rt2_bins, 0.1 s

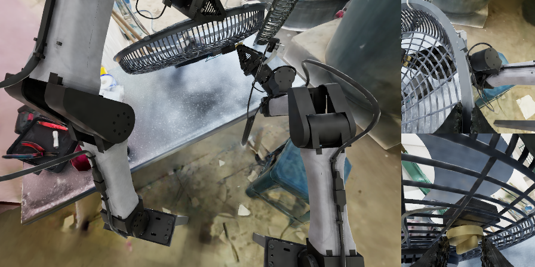R 593 8 140, 60 72 35, 75 -37 -55, 28. L 448 59 334, 32 -70 -64, -79 -57 23, 8. Camera 57 -2 557, 42 18 -89, 20 -97 -10

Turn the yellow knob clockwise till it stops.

0 128 128 128 127 128 127 183 128 128 128 128 128 128 255
